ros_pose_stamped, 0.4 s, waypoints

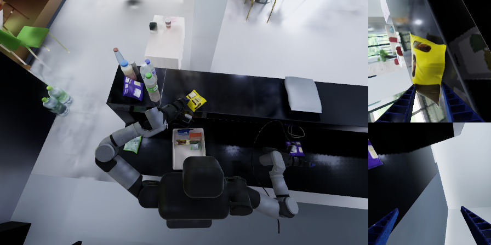R 157 -764 256, -1 -96 -27, -28 -26 93, 102. L 513 16 440, 59 -62 -51, -35 37 -86, 45. Camera 54 54 1281, 36 -2 -93, -1 -100 1
right_pose: {position: {x: 0.1569, y: -0.7642, z: 0.2563}, orientation: {x: 0.789, y: -0.115, z: 0.080, w: 0.598}}
right_gripper: {position: 0.1024}
left_pose: {position: {x: 0.5126, y: 0.0163, z: 0.4404}, orientation: {x: -0.323, y: 0.805, z: -0.461, w: 0.184}}
left_gripper: {position: 0.0454}

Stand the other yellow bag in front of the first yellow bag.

right_pose: {position: {x: 0.1571, y: -0.7641, z: 0.2567}, orientation: {x: 0.789, y: -0.112, z: 0.077, w: 0.599}}
right_gripper: {position: 0.1034}
left_pose: {position: {x: 0.5126, y: 0.0177, z: 0.4703}, orientation: {x: -0.281, y: 0.838, z: -0.431, w: 0.185}}
left_gripper: {position: 0.0425}
